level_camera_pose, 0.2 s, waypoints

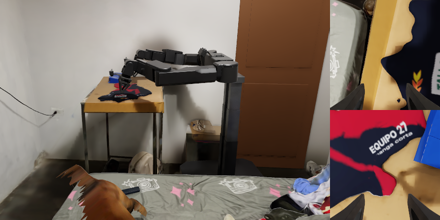R -239 508 2177, -32 94 -9, -27 0 96, 49. L -271 506 1747, -32 94 -8, -24 0 97, 50. Camera 585, 0 34 94, 100 0 0
R440627794468594491473500596049 L432627687468594492476500597050

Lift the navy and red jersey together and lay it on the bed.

R440626796468594491474500597050 L432626686468594492475500597050
